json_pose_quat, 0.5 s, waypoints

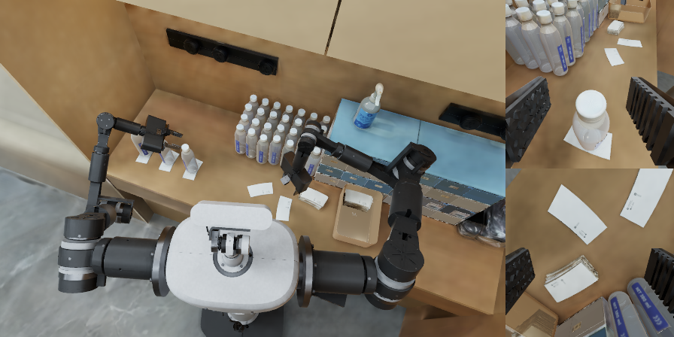R 403 -181 177, -6 7 -100, 84 54 -1, 80. L 535 297 247, 5 -87 -50, -100 -6 0, 54. Camera -155 -48 1346, 47 2 -88, 7 -100 1
{"right": {"position": [0.403, -0.181, 0.177], "rotation": [0.043, -0.479, -0.876, -0.017], "gripper": 0.080}, "left": {"position": [0.535, 0.297, 0.247], "rotation": [0.344, 0.630, -0.593, 0.365], "gripper": 0.054}}

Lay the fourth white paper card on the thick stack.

{"right": {"position": [0.366, -0.159, 0.073], "rotation": [0.017, -0.197, -0.980, -0.008]}, "left": {"gripper": 0.053}}
